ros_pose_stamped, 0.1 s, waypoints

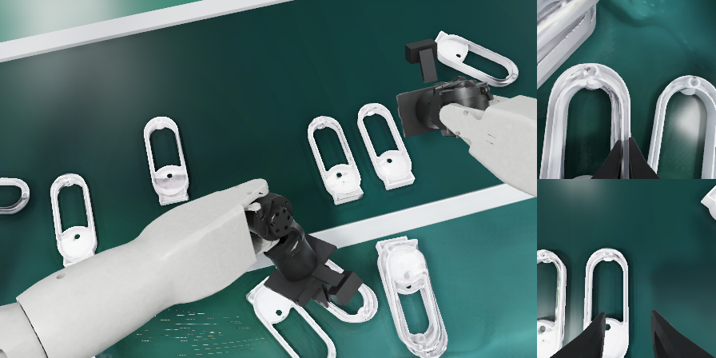R 642 -373 117, 54 -1 -84, 1 -100 1, 35. L 387 -147 53, -45 -34 -83, -61 80 0, 6. Camera 166 -3 1008, 42 -11 -90, -25 -97 0
right_pose: {position: {x: 0.6423, y: -0.3729, z: 0.1166}, orientation: {x: 0.959, y: 0.006, z: 0.284, w: 0.006}}
right_gripper: {position: 0.0355}
left_pose: {position: {x: 0.3867, y: -0.1471, z: 0.0534}, orientation: {x: 0.306, y: -0.906, z: 0.093, w: 0.278}}
left_gripper: {position: 0.0057}

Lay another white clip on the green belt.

right_pose: {position: {x: 0.6427, y: -0.3732, z: 0.1188}, orientation: {x: 0.959, y: 0.005, z: 0.284, w: 0.004}}
right_gripper: {position: 0.0359}
left_pose: {position: {x: 0.3866, y: -0.1451, z: 0.0577}, orientation: {x: 0.306, y: -0.905, z: 0.094, w: 0.279}}
left_gripper: {position: 0.0000}
